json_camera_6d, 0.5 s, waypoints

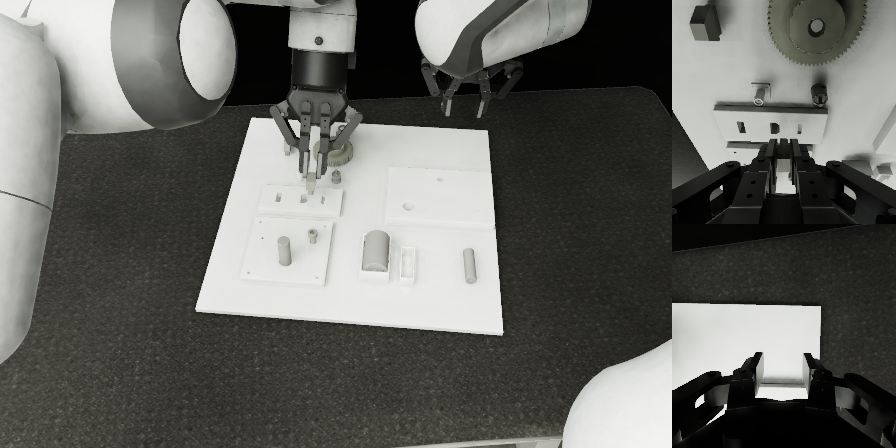R 183 -171 964, 4 51 86, 100 6 -8, 35. L -32 -84 947, -8 95 29, 100 9 -4, 11. Camera 706, -1 -67 -74
{"right": {"position": [0.183, -0.171, 0.964], "rotation": [0.091, -0.856, 0.509, 0.995, 0.060, -0.078], "gripper": 0.035}, "left": {"position": [-0.032, -0.084, 0.947], "rotation": [0.062, -0.283, 0.957, 0.995, 0.092, -0.037], "gripper": 0.011}}

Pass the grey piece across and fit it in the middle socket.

{"right": {"position": [0.183, -0.172, 0.964], "rotation": [0.092, -0.858, 0.506, 0.995, 0.062, -0.076], "gripper": 0.035}, "left": {"position": [-0.041, -0.087, 0.950], "rotation": [0.058, -0.287, 0.956, 0.990, 0.138, -0.019], "gripper": 0.000}}
